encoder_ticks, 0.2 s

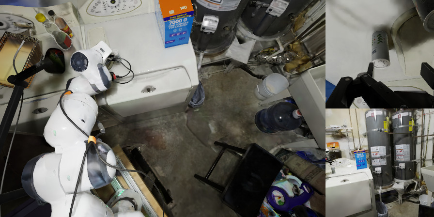R joints 65 32 -4 -102 -12 167 23, 371 697 136, 33 44 -83, -78 62 2, 71. Camera 316 115 973, 14 19 -97, 80 -60 0
2789,2416,2005,886,1909,3951,2313,71

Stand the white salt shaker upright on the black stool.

2794,2415,1991,883,1892,3943,2330,71
